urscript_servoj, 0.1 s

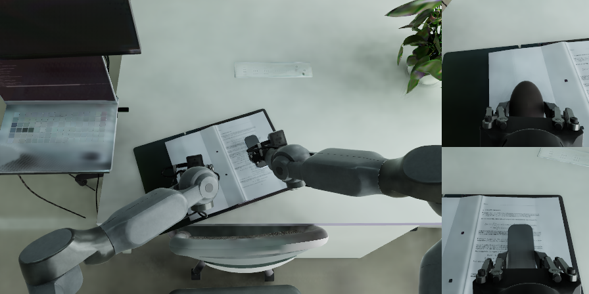R joints 20 66 -100 73 121 -6 22, 653 -87 42, 55 19 -81, 34 -94 0, 45. L joints 11 -62 51 -78 -104 13 -61, 594 114 38, 57 9 -82, 17 -99 1, 59. Camera 114 52 1095, 47 -2 -88, -4 -100 0
servoj([0.3567, 1.1451, -1.7493, 1.2687, 2.1104, -0.1019, 0.3826]) # right
rq_move(126) # right
servoj([0.1923, -1.0775, 0.8850, -1.3692, -1.8070, 0.2304, -1.0682]) # left
rq_move(88) # left

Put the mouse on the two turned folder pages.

servoj([0.3309, 1.1596, -1.7517, 1.2448, 2.1050, -0.0914, 0.3730]) # right
rq_move(159) # right
servoj([0.2300, -1.0959, 0.8639, -1.3328, -1.7695, 0.2349, -1.0489]) # left
rq_move(122) # left
